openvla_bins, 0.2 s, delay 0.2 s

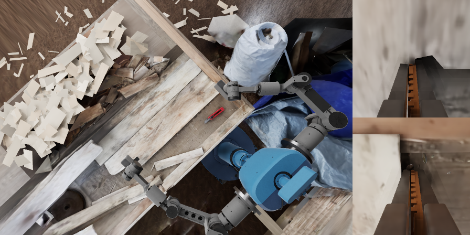R 319 -176 1301, 0 4 100, 69 72 -3, 0. L -304 307 1280, -11 -6 99, 68 72 12, 0. Camera 1306, 0 -4 -100

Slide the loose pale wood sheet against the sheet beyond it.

127 127 127 128 128 128 0 127 127 129 130 128 128 0
